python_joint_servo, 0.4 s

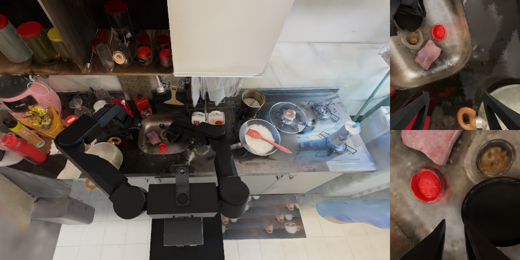R joints -68 -2 101 -49 -88 8 61, 485 94 -48, -9 23 -97, 84 -50 -19, 24. L joints 103 -49 -114 79 40 -75 -14, 436 297 153, -8 -23 -97, -94 34 0, 69. Camera -172 -27 1234, 50 -3 -87, -3 -100 2
right.servo_j([-1.184, -0.026, 1.768, -0.848, -1.540, 0.147, 1.056])
right.gripper.move(0.024)
left.servo_j([1.794, -0.859, -1.998, 1.379, 0.694, -1.316, -0.241])
left.gripper.move(0.069)

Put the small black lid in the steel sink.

right.servo_j([-1.311, 0.052, 1.658, -1.070, -1.579, 0.033, 1.194])
right.gripper.move(0.026)
left.gripper.move(0.070)
